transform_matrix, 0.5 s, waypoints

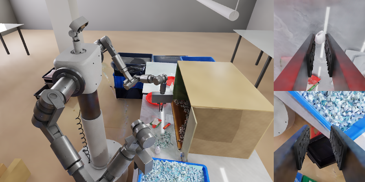R 395 -428 153, 1 0 -100, 64 -77 0, 27. L 529 194 33, 0 0 -100, 99 11 0, 13. Base. Camera 436 -904 967, -8 82 -56, 100 10 0
right matrix: 0.769 0.639 0.008 0.395 0.639 -0.769 0.001 -0.428 0.007 0.004 -1.000 0.153; gripper: 0.027
left matrix: -0.105 0.994 -0.004 0.529 0.994 0.105 0.000 0.194 0.000 -0.004 -1.000 0.033; gripper: 0.013
base: 0.000 0.000 0.000

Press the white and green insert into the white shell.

right gripper: 0.028
left matrix: 0.538 0.843 -0.001 0.528 0.843 -0.538 0.001 0.195 0.001 -0.002 -1.000 0.040; gripper: 0.007
